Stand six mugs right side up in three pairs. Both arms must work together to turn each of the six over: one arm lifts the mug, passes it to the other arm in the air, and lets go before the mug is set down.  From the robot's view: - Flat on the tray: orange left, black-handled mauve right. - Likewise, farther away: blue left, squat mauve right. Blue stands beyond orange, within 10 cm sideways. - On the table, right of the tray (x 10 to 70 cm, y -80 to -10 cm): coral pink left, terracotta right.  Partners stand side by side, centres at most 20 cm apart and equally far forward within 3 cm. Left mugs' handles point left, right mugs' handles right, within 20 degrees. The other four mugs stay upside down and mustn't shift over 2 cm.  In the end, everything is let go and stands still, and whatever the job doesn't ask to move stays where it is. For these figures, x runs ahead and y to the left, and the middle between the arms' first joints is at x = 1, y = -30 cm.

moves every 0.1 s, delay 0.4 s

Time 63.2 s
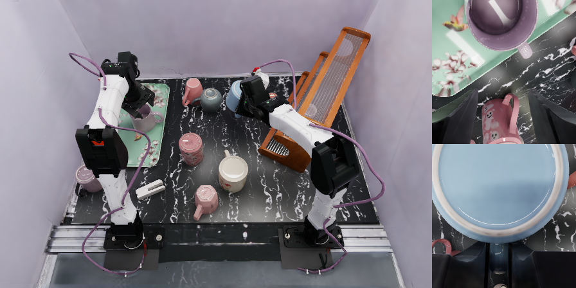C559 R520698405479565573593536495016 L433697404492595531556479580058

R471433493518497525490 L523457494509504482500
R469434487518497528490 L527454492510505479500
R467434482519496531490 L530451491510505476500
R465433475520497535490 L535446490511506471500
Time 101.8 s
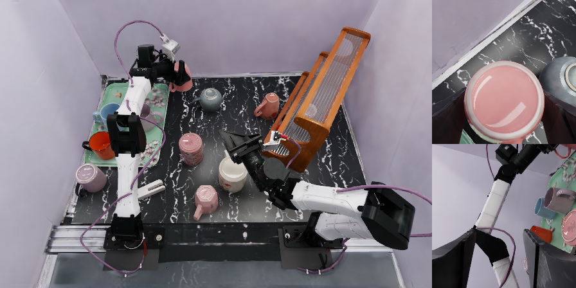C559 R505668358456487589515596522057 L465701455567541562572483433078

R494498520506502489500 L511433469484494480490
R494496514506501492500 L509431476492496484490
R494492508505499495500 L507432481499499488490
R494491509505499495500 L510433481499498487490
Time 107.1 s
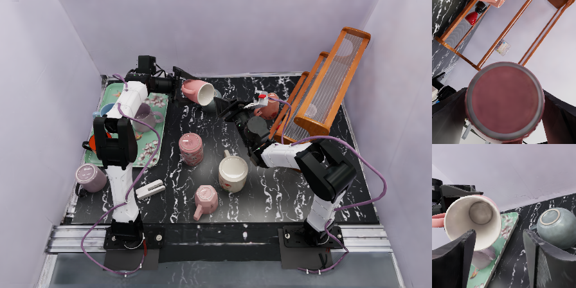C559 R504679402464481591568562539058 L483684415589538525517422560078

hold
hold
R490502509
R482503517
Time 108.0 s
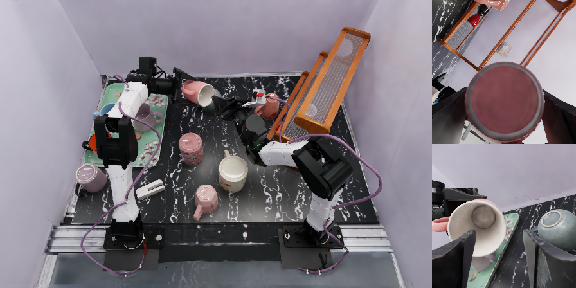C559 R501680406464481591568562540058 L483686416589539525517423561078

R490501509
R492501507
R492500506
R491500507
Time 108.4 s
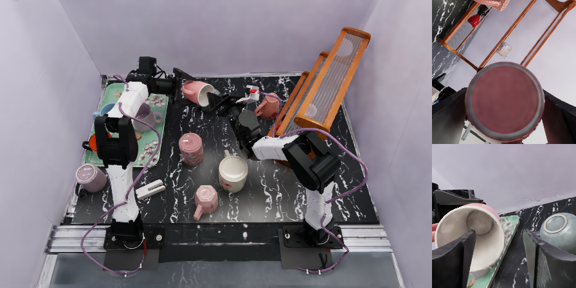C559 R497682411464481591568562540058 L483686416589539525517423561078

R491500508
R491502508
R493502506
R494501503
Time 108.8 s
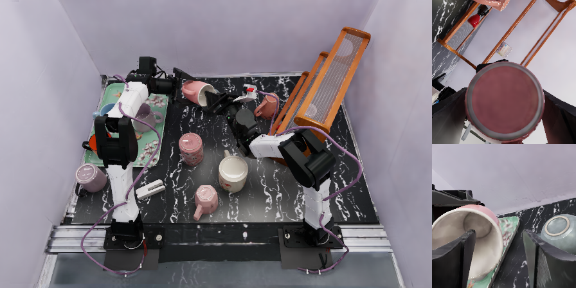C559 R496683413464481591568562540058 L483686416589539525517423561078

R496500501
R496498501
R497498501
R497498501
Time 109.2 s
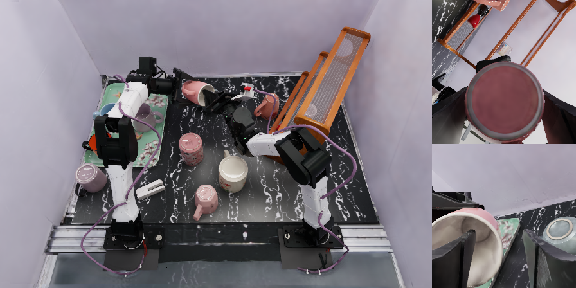C559 R494684414464481591568562540058 L483686416589539525517423561078

R498499501
R498501500
R498502500
R498502500
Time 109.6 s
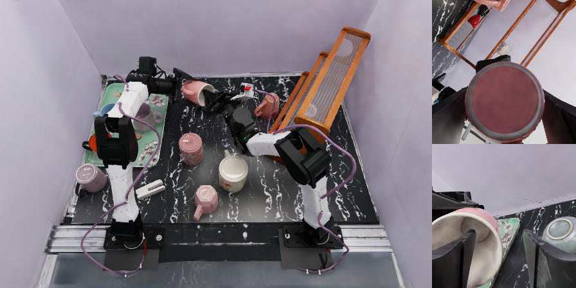C559 R494683415464480591568562540058 L483686416589539525517423561078

R498501499
hold
R499499499
hold
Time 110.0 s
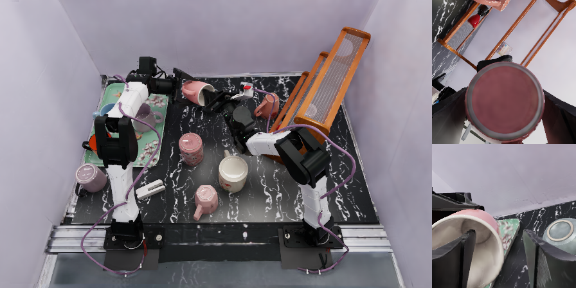C559 R494684415464481591568561540058 L483686416589539525517423561078

hold
R499499499
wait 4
R500499500500500500460
R500499500500500500460
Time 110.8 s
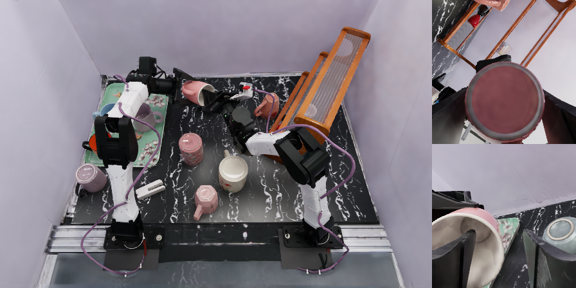C559 R493684415464481591569561540058 L483686416589539525517423561078

R500499500500500500460
R501499500500500500481
R500499500500500500486
R501500500500500500491
R501499500500500500491
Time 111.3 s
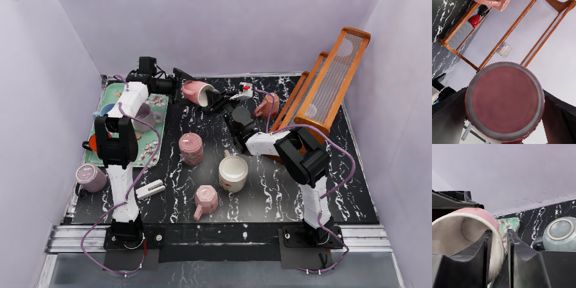C559 R493684415464481591569561540015 L483686416589539525517423561078

R501500500500500500491
R501498500 L500500500500500500514
R501496500 L500502500500500500511
R501492500 L500504500500500500511
R501482500502500502494 L500508499
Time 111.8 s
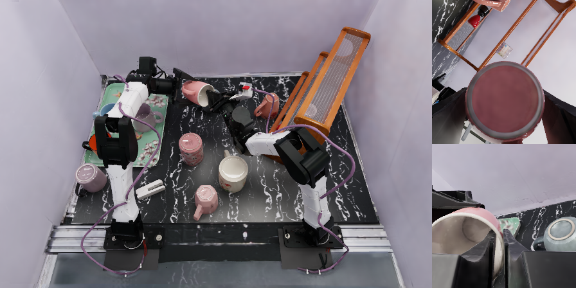C559 R493684415464481591568561540010 L483686416588539525517423561078

R501476499503500503494 L494509501
R501472499504499504494 L489508503
R507467496504499504494 L475506507
R514464494503500503494 L462506511
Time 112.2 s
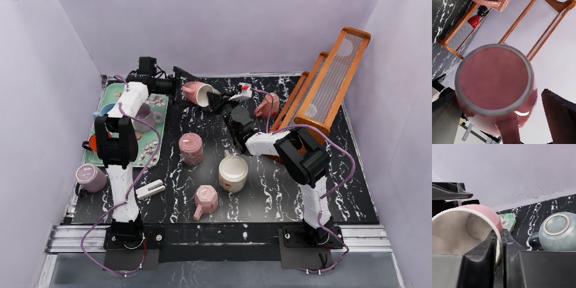C559 R493687415464485592571560538008 L483686416589539525517422560089

R516465492501500501494 L449506514498498503500
R516468491499500499494 L442510516497496505500
R514474490498500498494 L444517511494496508500
R512477492497500497494 L452526495488494512500
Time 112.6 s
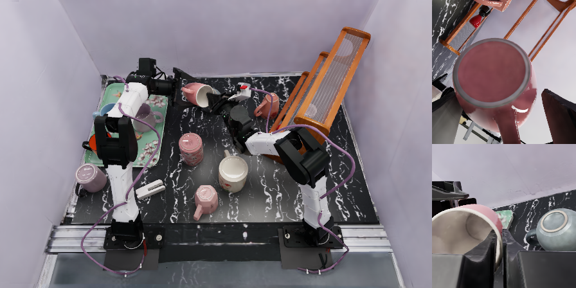C559 R493688415463488592572559536008 L481686416589538524517422560089

R512477492497500497494 L459532482484493516500
R510472493499500499494 L469535479483493515500
R510467494500501500494 L467528473484490518500
R509463495500501500494 L463518467487488521500
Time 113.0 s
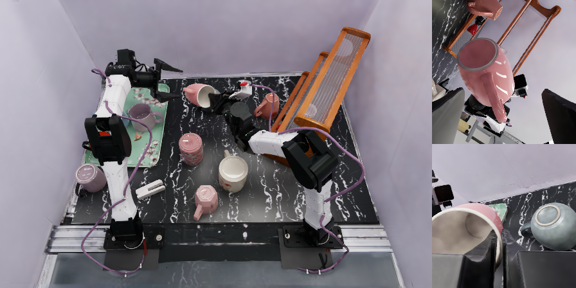C559 R495689413463499593577556531008 L463680422586540532516419557089

R506457497503501503494 L470510471490490519500
R505454498502501502494 L467507471491489521500
R505450500502502502494 L465512470490488522500
R506450500501502501494 L461522463485485524500
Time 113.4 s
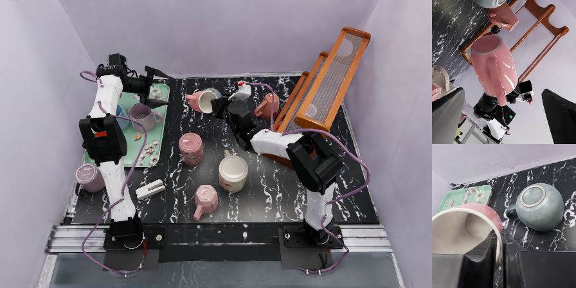C559 R498696411465517592584548524008 L454688415576556533520431570089

R507451500501503500494 L457523460483483526500
R507455500500503499494 L456519460484482527500
R507458500499504498494 L457518459483482527500
R507461499498504497494 L458520457482481526500
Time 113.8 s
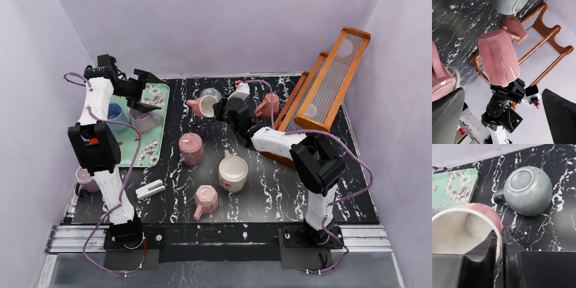C559 R499698410466527590588543520008 L447686408565566538523436573089

R507463499498504496494 L457521457481480526500
R506466499497504496494 L456522455481479526500
R505470498497504495494 L456521455481479526500
R504475498496504495494 L456521454481479526500
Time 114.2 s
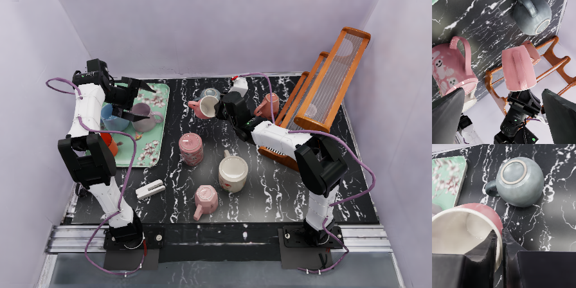C559 R500698409470539587592536515008 L438686399543580541524446581089

R503483498495504494494 L455520453481479526500
R503490499494504492494 L455521452481479526500
R504497500492504491494 L454522451480479526500
R505501499491504490494 L454522450480479527500
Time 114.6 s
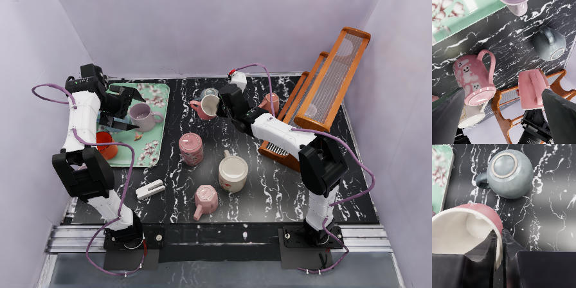C559 R502694407476549584595528511008 L429687389519590539520458588089

R506500498491504490494 L454522450480479527500
R506498498492504490494 L454523449479479528500
R506497497492505490494 L454523449479480528500
R506498497492505490494 L454524449479480529500
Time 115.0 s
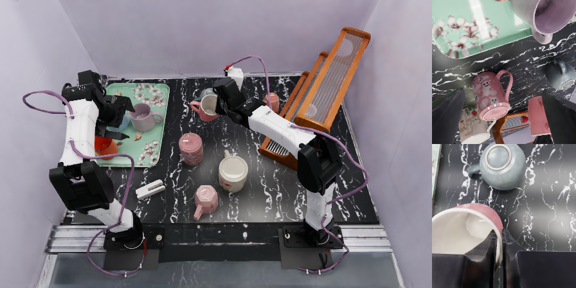C559 R503695406482560578598519507008 L420689379495595532511468594089

R507501496492505489494 L455524448478481529500
R508507496492505489494 L456525448478481529500
R509511496492505489494 L458522451479483528500
R508510496494505491494 L464518458482487524500
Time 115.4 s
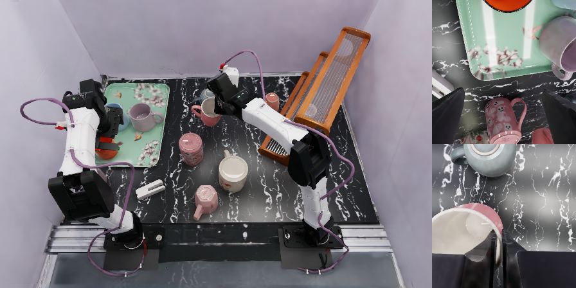C559 R504697405490570571599509505008 L411694369472594520500480598089

R507509498497504494494 L466515466485490520500
R506506499501504497494 L469513472487493517500
R504503502503504500494 L470512476488494515500
R502504503504504501494 L472512478489495514500
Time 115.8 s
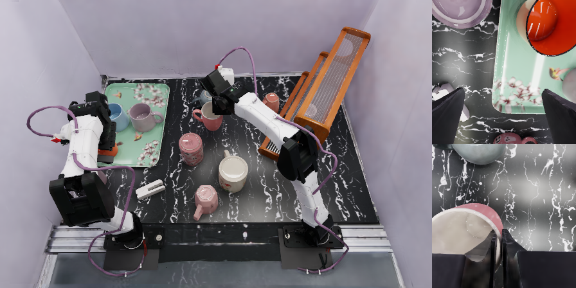C559 R505702404499578562600498504008 L403702359454589502488491599089

R501502504504504501494 L475509480489496513500
R500498505506504502494 L477508480489497512500
R499496507506504503494 L478507481489497511500
R499498506506504503494 L479507480489497511500
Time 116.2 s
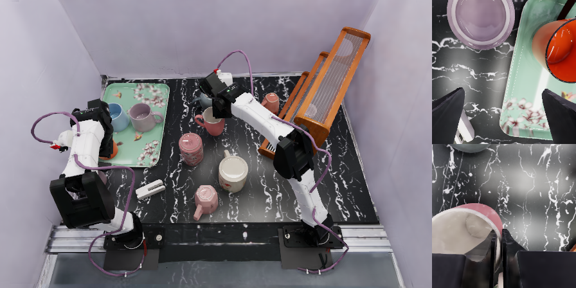C559 R506706402503581559600494504008 L398705355447585497483493598089

R500496505506504503494 L479507480489497510500
R499494506506504503494 L481506480489498510500
R499491506506504503494 L483503481489498509500
R499487506507504503494 L485502481488499509500
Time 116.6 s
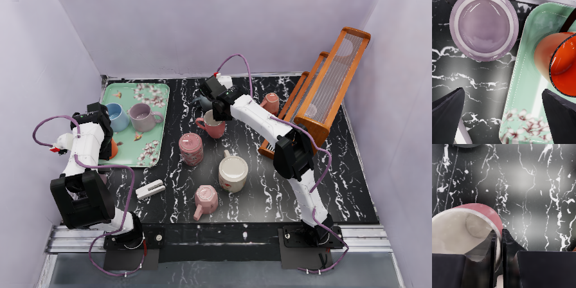C559 R506709402503581558600493504008 L396708354445583495481493598089

R499488506507504503494 L486500482488500508500
R499488506506504503494 L486500482488500508500
R500488505506504503494 L487501481488500508500
R500488504505504503494 L487501481488499508500
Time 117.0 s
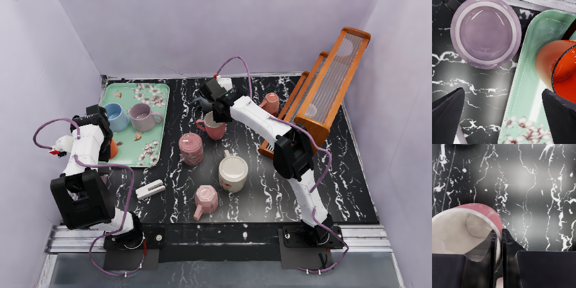C559 R506711402504581558600493504008 L394709354444582495480492598089

R500489503505503502494 L488501482489499507500
R500487502504502502494 L491500485490500506500
R500487501503501502494 L493501489492500505500
R500488500 L496502493494500503500
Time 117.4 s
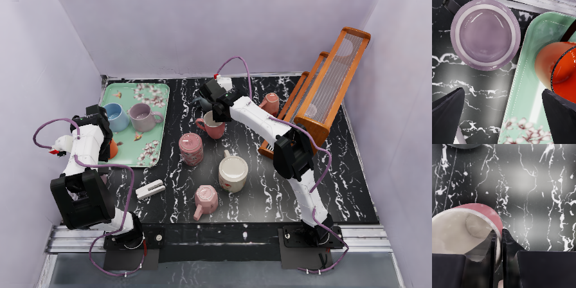C559 R506711403504580560600493502008 L393709353442581494480493598089

R500490500 L498503496496500501500
R501495500 L500502499
hold
R500504500
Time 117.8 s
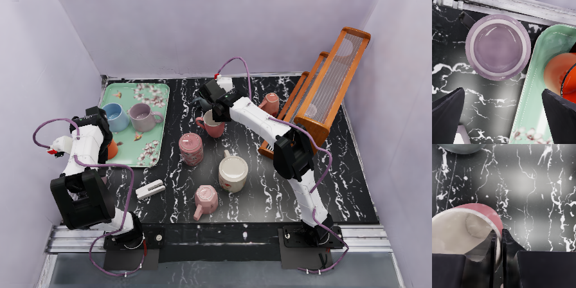C559 R506709403504578562600494500008 L391709349438578488480499598089

R500505500 L500500502
R500505500 L500500502
R500505500 L500500502
R500505500
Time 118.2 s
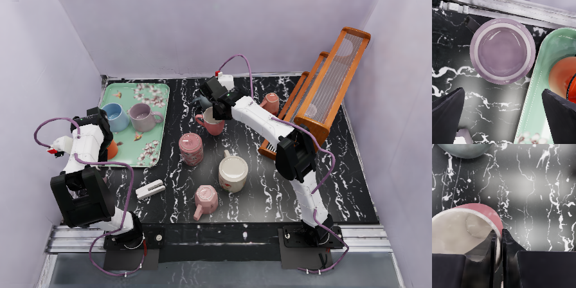C559 R506707403503577563600496500008 L391709349438577486480501598089

R500504500
R500504500
R500504500
R500504500
R499509501499495500494 L498514500
R497514503499491501494 L495528499
R497516503498490501494 L494532499
R495511503498489502494 L489530500
R493503504500489504494 L485523505505501501500
R494501506501490504494 L484519506505501501500
R497502504500491504494 L486517506505501501500
R498496504501493504494 L490512507504502500500
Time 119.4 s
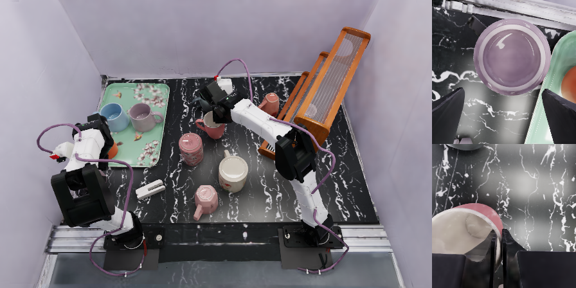C559 R506713402501579561600494506008 L389717346439577483479505598089

R498495504501495504494 L491509506503502500500
R499496502501496503494 L491506505503502500500
R500497500500496502494 L491505504
R500499500500497502494 L492505503
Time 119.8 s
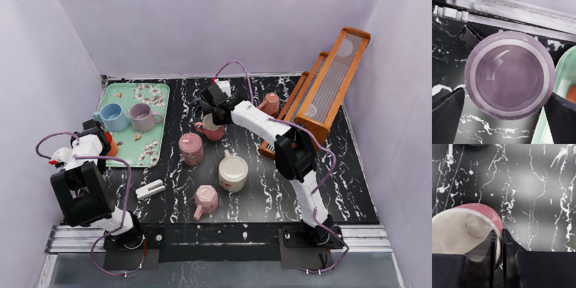C559 R504715403496579561599495512008 L385722346438577484478502598089

R501500499499497502494 L492505502
R501502499499497502494 L492504502
R502502498499497501494 L495504503
R502501498498497501494 L498503504
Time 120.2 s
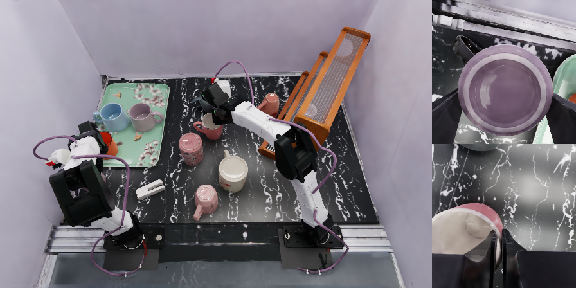C559 R504715404495578562599496513008 L381724346437577485479502598089

R503501497498497500494 L500503504
R503501497498497500494 L501503504
R503501497498497500494 L501503504
R503501497498497500494 L501503504
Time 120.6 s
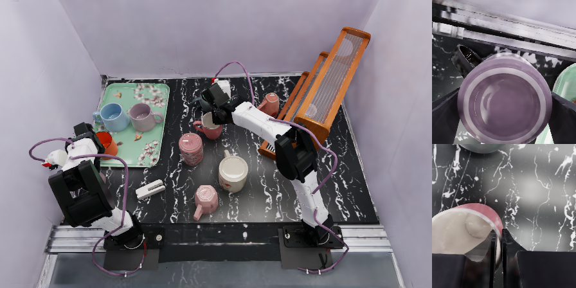C559 R503716405494577563599497513008 L379724345437577485479502598089

R503501497498498500494 L501503504
R502501497 L501501503
R502501497 L500500502
R502501497
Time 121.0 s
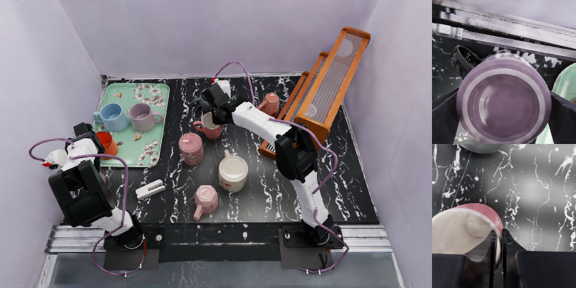C559 R503716405493577563599498514008 L379724345438577486480501598089

R502500497
R502500498
hold
hold
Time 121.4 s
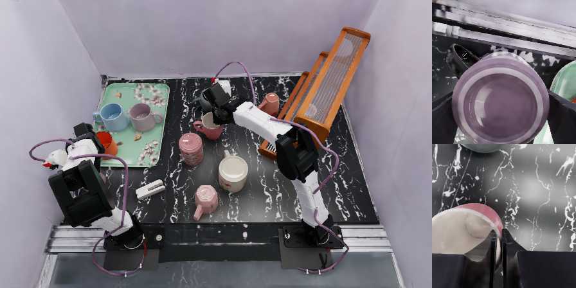C559 R504716405492578562599498515008 L379725346438577487480500598089

hold
hold
hold
hold
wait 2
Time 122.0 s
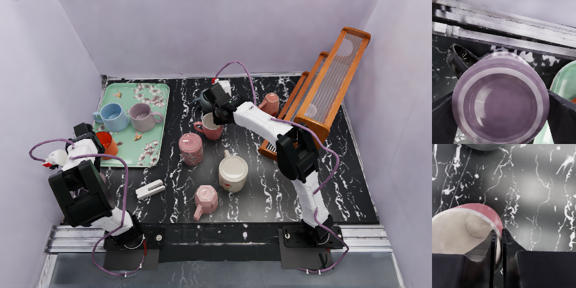C559 R504716404492578562599498516008 L379725346438577487480500598089

R500500500500500500527 L500500500500500500460
R500500500500500500527 L500500500500500500460
R500500501500500500524 L500500500500500500460
R498499502 L500500500500500500460
R498499502 L500500500500500500460
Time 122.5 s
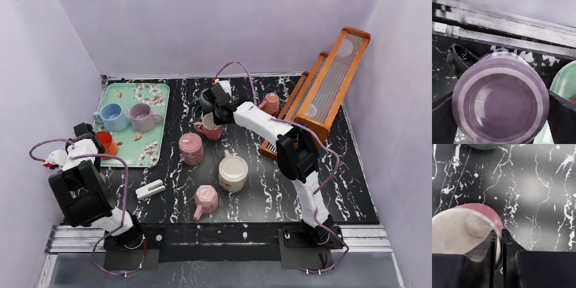C559 R504716404492578561599498516009 L380725346438577487480500598085

R498499503
R498499503
R498488500 L500486500
R497478498 L500472500
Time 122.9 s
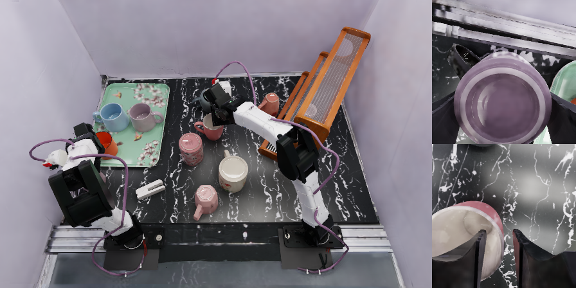C559 R504716403493579561599497516033 L380725346438577487480500598085

R494464495500499504500 L508453500500502500490
R491453492499499507500 L513435501502504501490
R488459490498498511525 L519430506506504498490
R485469488496497513525 L525434508508503494490
R485483488495497514518 L527446507507502490490
R481491491493496516500 L530459507507500484490
R479494493493496519500 L534465508508499480490
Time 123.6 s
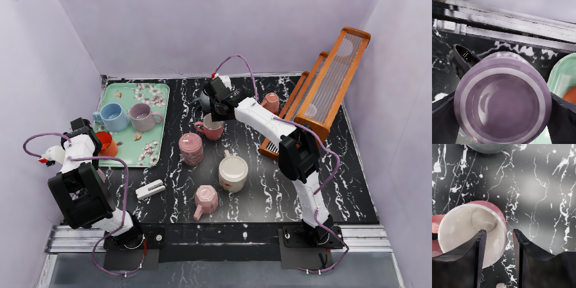C559 R502705404488578562599501517040 L382713347440579489483501599085

R476492494493496522500 L535470510509498477490
R473489495494496524500 L535475513510497475490
R471489494494495525500 L535481513510497474490
R469490494494494525500 L534483513510496473490
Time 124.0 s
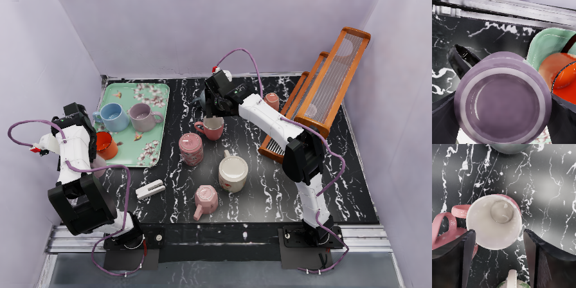C559 R499700401476578557597514520058 L389700350450587497484495599085

R469492494494494525500 L533484513511495473490
R469492494494494525500 L533483515511495473490
R469490494494494525500 L533483516512495473490
R469488495494494526500 L533483517512495472490
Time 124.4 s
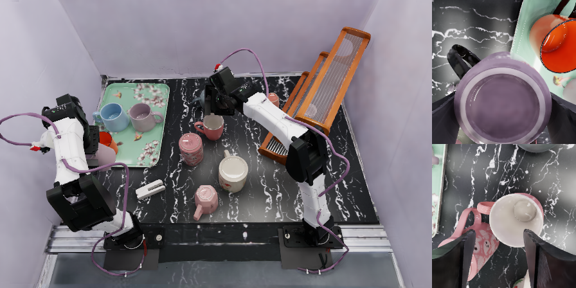C559 R493697400459575552591535522058 L398696354471596504481491598085

R469485495495494526500 L533482518513495472490
R470484495495494527500 L533481518513495472490
R470484494495494527500 L534480520514496471490
R470482494495493527500 L534481520514496470490
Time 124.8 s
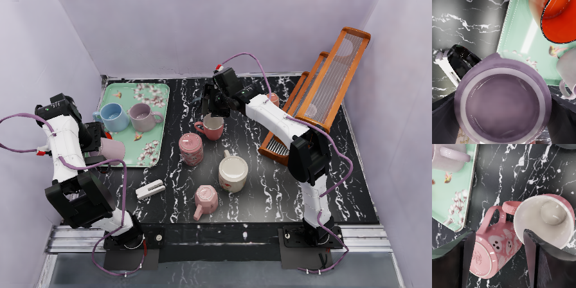C559 R487696398443568546582553523058 L406694357495599511475488596085

R471481494496493527500 L535482520514496470490
R471480494496493527500 L535484521514497469490
R472483494495493526500 L535483523515498469490
R472484494495493526500 L534479525517498469490
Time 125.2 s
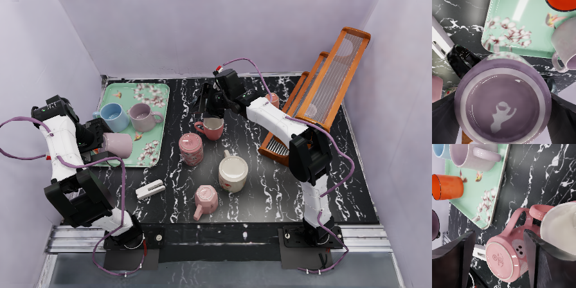C559 R480694397428557540568571522058 L413691362516596521469485594085

R472487494495492526500 L532477528519498469490
R472493494494492525500 L531475530520499469490
R471500493493492524500 L530472533522500470490
R471508494492492522500 L529470533523502473490
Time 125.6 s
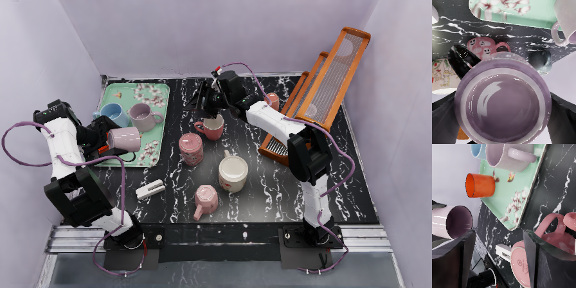C559 R473688396415540536549585521058 L421690366538588530463484592085

R477515495492493516500 L525471528520502477490
R477518492493494512500 L522471524517503480490
R477517489495494508500 L519472520514503482490
R476517488496494506500 L517474517512503484490
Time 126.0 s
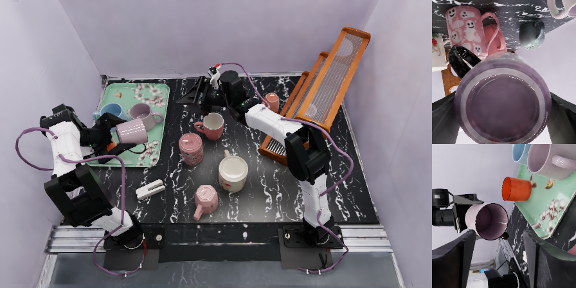C559 R467680397407519532526594521058 L426689372553573542457480588085

R476521488496495504500 L517476513510503485490
R478522491496495503500 L517477511508503485490
R480520493496496503500 L516477510508503486490
R481517494497497503500 L516478510508503486490
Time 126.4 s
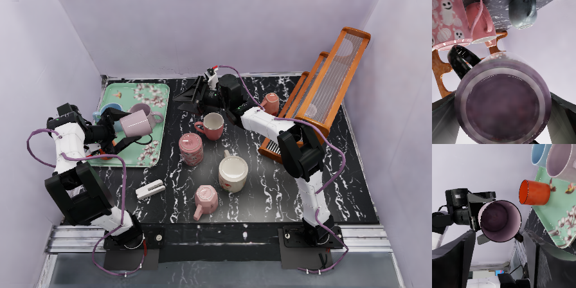C559 R463679396405510529516597519058 L429687378560563549456475586085

R480514495498497504500 L515478509508504486490
R482512495499497503500 L514479507507504487490
R484512496500497503500 L513479505507504488490
R487513497499498502500 L512479503506504489490
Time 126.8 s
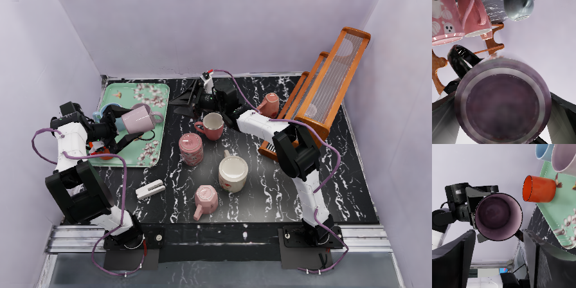C559 R460682394404509527514598516058 L431686380562559551454474585085

R489513498 L512479502506504490490
R489515498 L512480501506504490490
R489515498 L512480502506504490490
R490515498 L511481501505504491490
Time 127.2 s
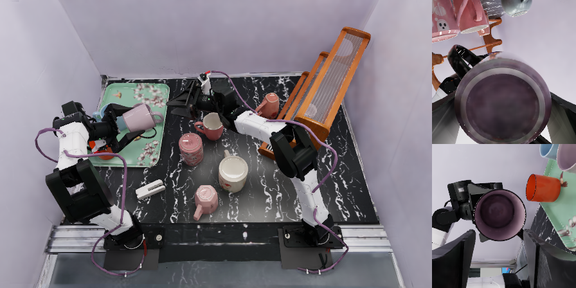C559 R458681394404507526512598516058 L432685382564557552453475585085

R494510498 L508484500504503493490
R498502499 L505487500504502494490
R501494501 L503490500503501496490
R501493501 L501492500502501498490
